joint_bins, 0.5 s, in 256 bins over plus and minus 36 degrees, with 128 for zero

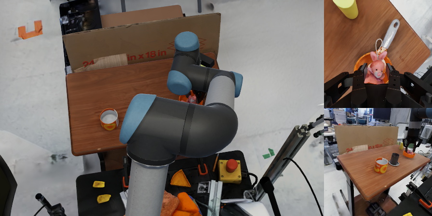R joints -200 -54 94 -126 -99 26, 627 -131 49, -12 -12 -99, -71 -68 17, 40. Camera -124 81 1364, 48 -6 -88, -13 -99 0

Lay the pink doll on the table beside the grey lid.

128 124 127 133 128 128 0
